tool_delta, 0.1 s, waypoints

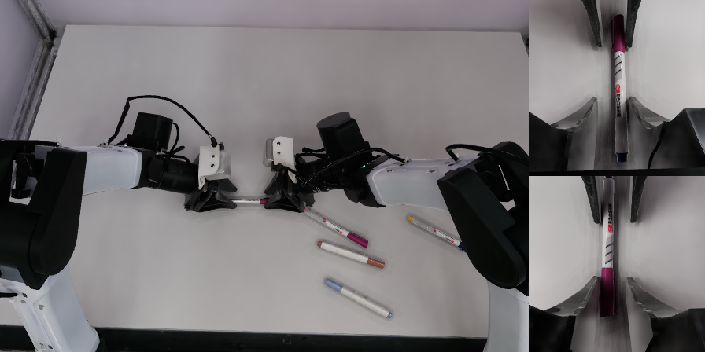R 10 762 350, -90 44 0, -1 -1 100, 24. L -65 762 353, 90 43 0, -1 1 -100, 25. Camera 780, 0 89 46, 100 0 0

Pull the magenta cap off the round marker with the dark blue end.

R493495500501499502499 L489508502499497497499
